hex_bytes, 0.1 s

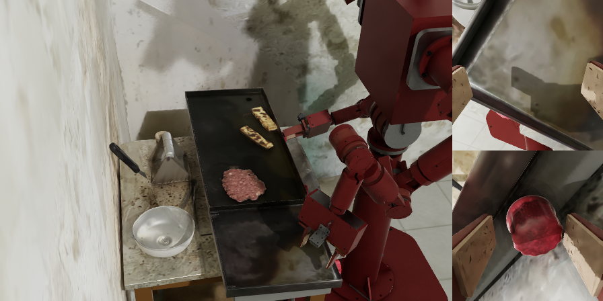R 202 1103 1504, -95 25 -20, 6 77 63, 46. L 217 1013 908, -22 98 -2, -72 -15 68, 74. Camera 1143, 0 61 79, 100 0 0

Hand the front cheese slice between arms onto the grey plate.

7FD7F27C780080080065A800800800800800800000
